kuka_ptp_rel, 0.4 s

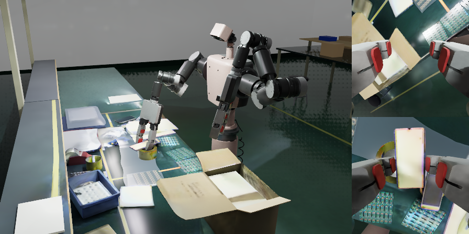R joints -41 115 -153 67 21 -97 -131, 495 -70 56, 29 10 -95, 33 -94 0, 79. L joints -69 28 158 111 24 133 -43, 299 457 314, 28 0 -96, -65 -74 -19, 105. Camera 908 1615 865, -32 -88 -34, -94 34 0

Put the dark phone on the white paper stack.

R: PTP_REL {A1 -0.27, A2 -0.08, A3 -0.21, A4 0.10, A5 -0.27, A6 -0.01, A7 0.22}
R: GRIP(72.9)
L: GRIP(106.0)
